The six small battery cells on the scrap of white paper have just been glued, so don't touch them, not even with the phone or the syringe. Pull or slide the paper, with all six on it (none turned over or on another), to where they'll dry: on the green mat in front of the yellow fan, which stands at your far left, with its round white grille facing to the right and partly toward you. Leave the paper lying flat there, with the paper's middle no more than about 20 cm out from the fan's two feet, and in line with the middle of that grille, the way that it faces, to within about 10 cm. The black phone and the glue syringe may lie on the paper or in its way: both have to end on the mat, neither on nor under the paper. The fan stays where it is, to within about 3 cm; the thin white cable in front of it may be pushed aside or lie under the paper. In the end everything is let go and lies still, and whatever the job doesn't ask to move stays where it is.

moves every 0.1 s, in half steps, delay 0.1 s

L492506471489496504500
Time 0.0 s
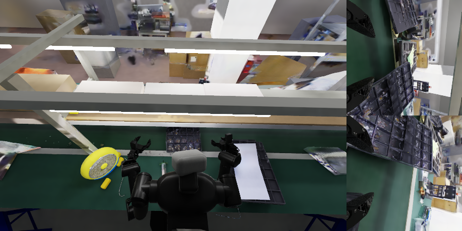C551 R607769401479559578597500525093e593762286 L445769405530526592595497470092e452762264

L484514442477492507500
L484506450481492508500e462482463
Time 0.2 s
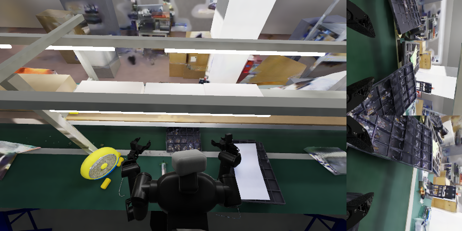C551 R607769401479559578597500525093e593762286 L444771399527535590596496473092e451761262

L484506450481492508500e454480467
L481516437473492510500
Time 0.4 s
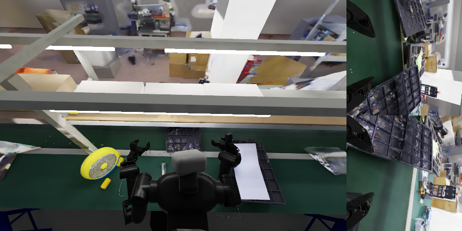C551 R607769401479559578597500525093e593762286 L442772394523542588597497476092e447759259

L485508450481494506500
L486504452483492506500
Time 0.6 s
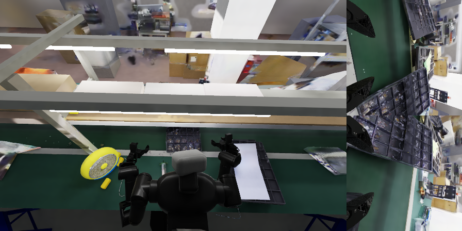C551 R607769401479559578597500525093e593762286 L441774388520549585598497479092e445758257

L481514437475490505500
L486506452481492506500e474490495
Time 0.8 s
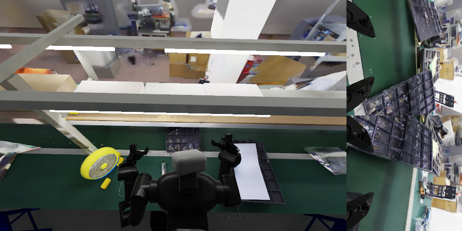C551 R607769401479559578597500525093e593762286 L439776382516558580598497483092e444757256

L484506454483492506500e476492501
L481516439475488505500
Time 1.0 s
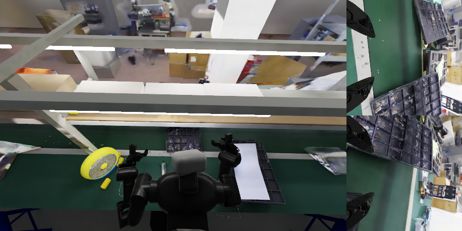C551 R607769401479559578597500525093e593762286 L437777377513563577599497486092e442757256

L484508454480490504500
L488502460484492503500
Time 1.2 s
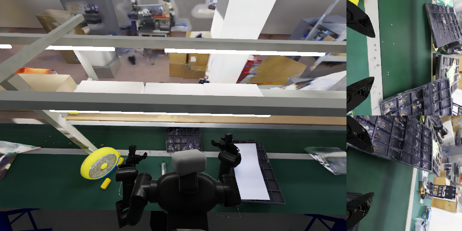C551 R607769401479559578597500525093e593762286 L436779371509569571599498490092e440756257

L478510441476488503500
L470512453478488504500e400444490
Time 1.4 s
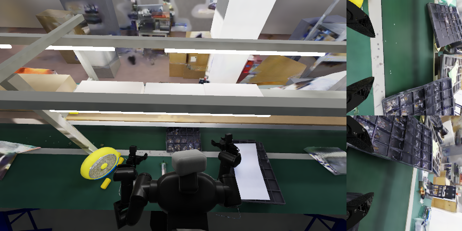C551 R607769401479559578597500525093e593762286 L437780368508572569600498491092e436754256

L473504459480488504500e414450498
L467506441474484503500e420448496
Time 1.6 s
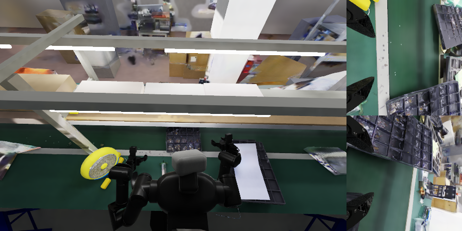C551 R607769401479559578597500525093e593762286 L436781365506575566600498494092e430751255

L462514424468480503500e419436486
L466516434472484502500e428434478
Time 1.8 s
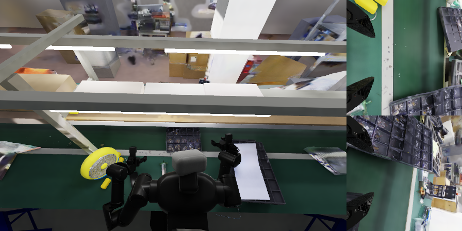C551 R607769401479559578597500525093e593762286 L434782360502580560600498498092e424746254

L466522427469484500500e426418470
L470528426469484500500
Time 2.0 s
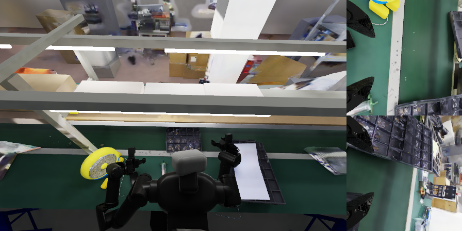C551 R607769401479559578597500525093e593762286 L430784351499587549600498506092e416737251

L481524449478490503500
L484522450480488500500e464444485
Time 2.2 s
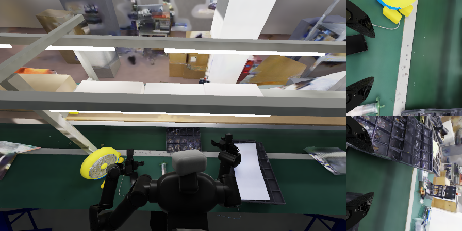C551 R607769401479559578597500525093e593762286 L429786347497590543599499511092e412731249

L485524438475484497500e464438483
L483522448478490501500
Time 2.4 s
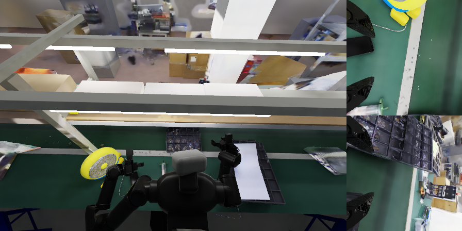C551 R607769401479559578597500525093e593762286 L427789341495594535599499516092e409726248

L484522452479490498500
L481524441474484495500
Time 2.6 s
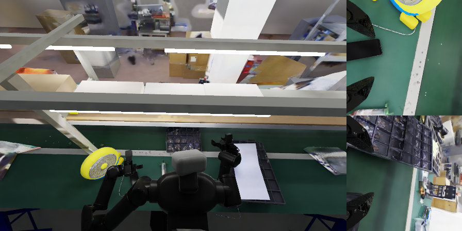C551 R607769401479559578597500525093e593762286 L426790337495595530598499519092e407724248

L484520452481488498500
L485518456483488497500
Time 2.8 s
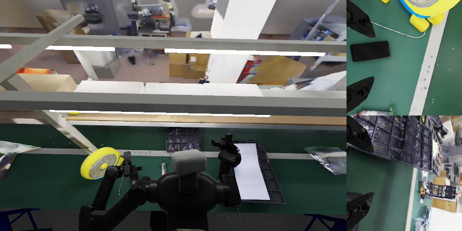C551 R607769401479559578597500525093e593762286 L425792332495597522597500524092e407721247

L486520454481486496500e482458493
L484520454483486495500e481454496
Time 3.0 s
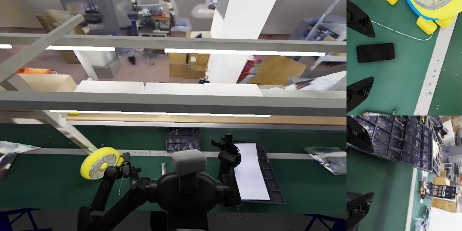C551 R607769401479559578597500525093e593762286 L423795326496599514595499530092e405717246

L490512471489494498500
L491510477491494498500
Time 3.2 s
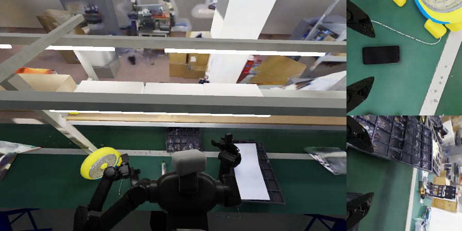C551 R607769401479559578597500525093e593762286 L422796324497599511595500532092e404715246

L493510477491494498500
L491510477489494498500e490476502
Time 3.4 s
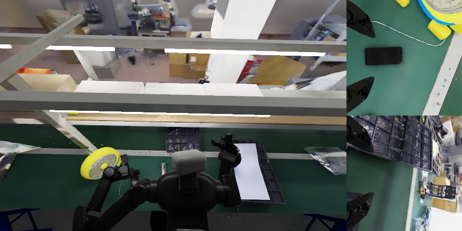C551 R607769401479559578597500525093e593762286 L422796322498600508594500534092e403713246

L494508481491494498500e489474504
L492506483494494499500
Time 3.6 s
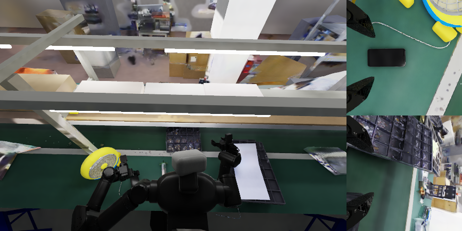C551 R607769401479559578597500525093e593762286 L421797320498600505593500536092e403712246

L497506484493496497500
L495506487495496497500
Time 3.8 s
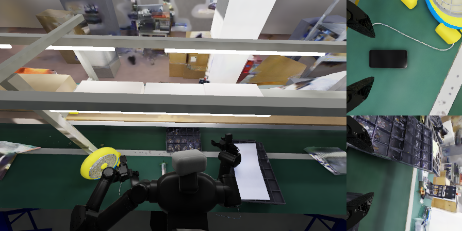C551 R607769401479559578597500525093e593762286 L421798318499600503593500537092e402711246

L493506487496496499500
L498504488496496499500e492482502
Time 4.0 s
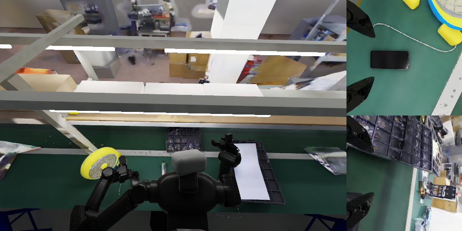C551 R607769401479559578597500525093e593762286 L421798317500600501592500538092e402710246

L498502492e493482504
L499500496
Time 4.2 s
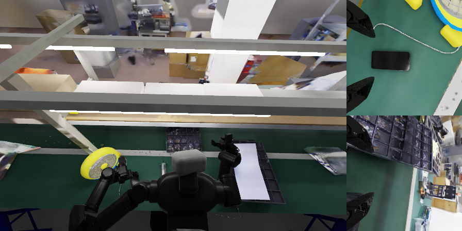C551 R607769401479559578597500525093e593762286 L420799316500600500592500540092e402709246

hold
hold
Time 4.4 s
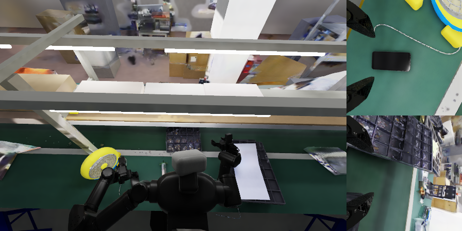C551 R607769401479559578597500525093e593762286 L420799316500600500592500539092e401708247

hold
L503530505
L507558513500502500500
L510556508
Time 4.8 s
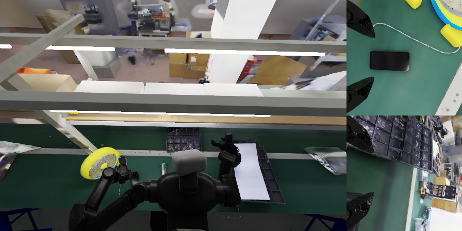C551 R607769401479559578597500525093e593762286 L421804318500600501592500539092e401710248

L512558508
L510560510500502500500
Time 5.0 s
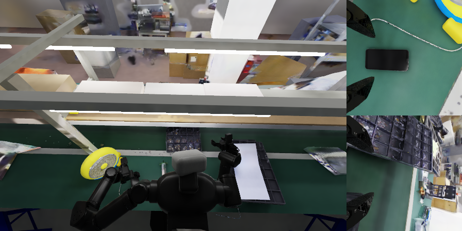C551 R607769401479559578597500525093e593762286 L421810319500600501592500539092e400711251

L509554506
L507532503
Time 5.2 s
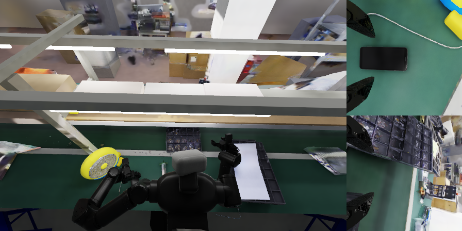C551 R607769401479559578597500525093e593762286 L422816320500600501593500538092e400713253

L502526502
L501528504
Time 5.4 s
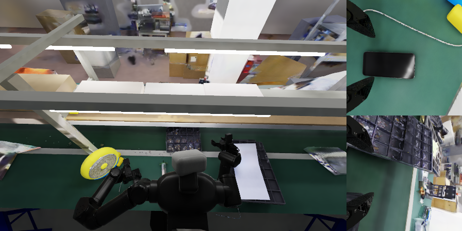C551 R607769401479559578597500525093e593762286 L423818320500600501593500538092e400714255

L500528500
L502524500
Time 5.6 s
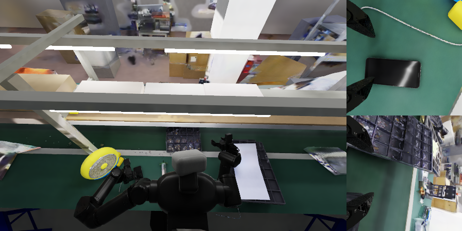C551 R607769401479559578597500525093e593762286 L423821320500600501593500538092e399715256

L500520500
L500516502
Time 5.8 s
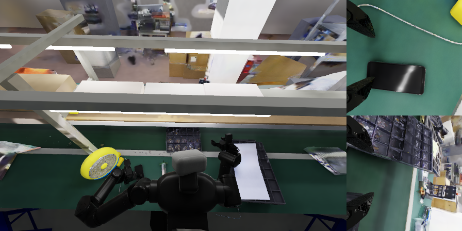C551 R607769401479559578597500525093e593762286 L423823320500600500593500538092e399715257

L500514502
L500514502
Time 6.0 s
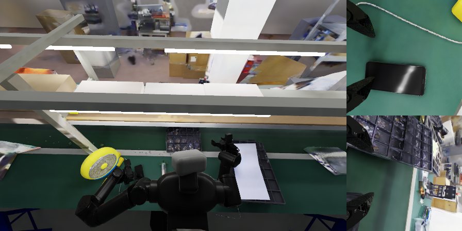C551 R607769401479559578597500525093e593762286 L423824320500600500593500538092e399716257

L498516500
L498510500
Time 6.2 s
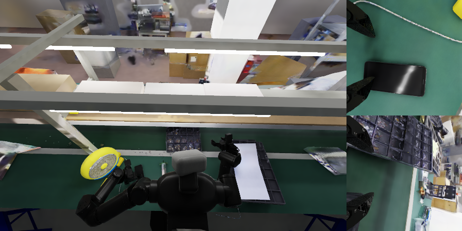C551 R607769401479559578597500525093e593762286 L423826320500600501593500538092e399716257

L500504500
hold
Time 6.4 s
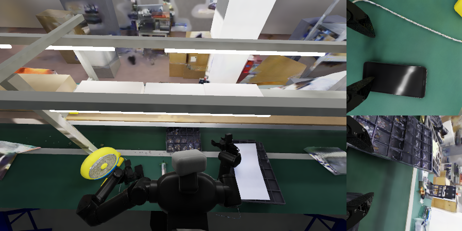C551 R607769401479559578597500525093e593762286 L423826320500600500593500538092e399716258

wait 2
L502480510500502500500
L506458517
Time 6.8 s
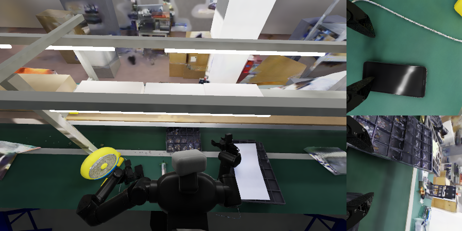C551 R607769401479559578597500525093e593762286 L423824321500600500593500538092e399716258

L516466538500504500500
L523488550500506500500
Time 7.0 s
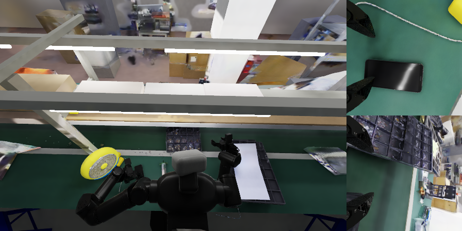C551 R607769401479559578597500525093e593762286 L425821325500600500593500536092e397715263

L516498536
L512500526500504500500
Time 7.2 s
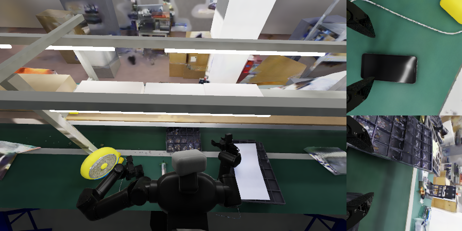C551 R607769401479559578597500525093e593762286 L427821328500600501594500535092e397715265

L516502529498504500500
L515500534
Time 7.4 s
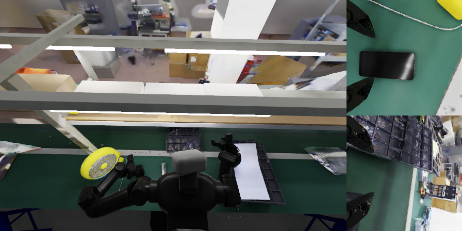C551 R607769401479559578597500525093e593762286 L428821331500600500594500534092e396715270

L511500522500504500500
L507508513
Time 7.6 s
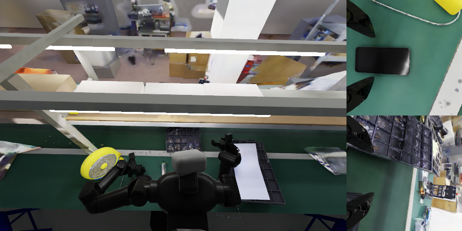C551 R607769401479559578597500525093e593762286 L430821334500600500595500533092e395715273

L504514509
L503516505
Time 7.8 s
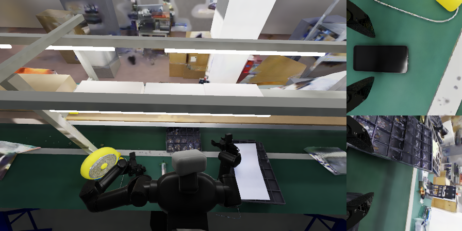C551 R607769401479559578597500525093e593762286 L430822335500600500595500532092e396715275

L503514505
L503514505
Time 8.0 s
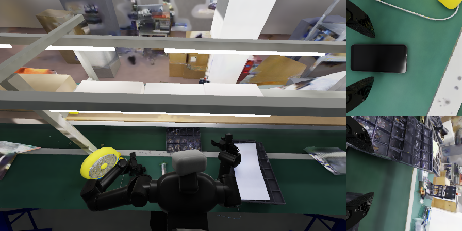C551 R607769401479559578597500525093e593762286 L430823335500600500595500532092e396716275

L505514505
L505512505
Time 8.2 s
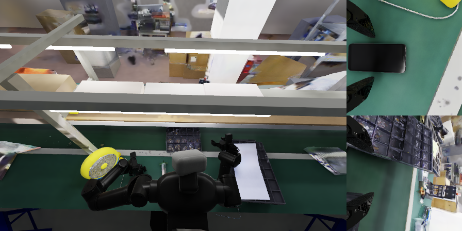C551 R607769401479559578597500525093e593762286 L430825336500600500595500532092e396717276

L502506502
hold
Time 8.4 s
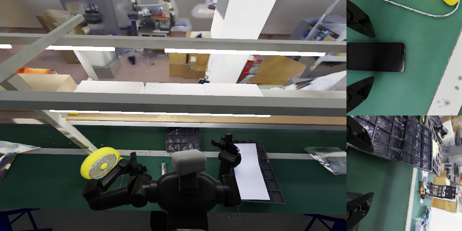C551 R607769401479559578597500525093e593762286 L430825337500600500595500533092e396718276

hold
hold
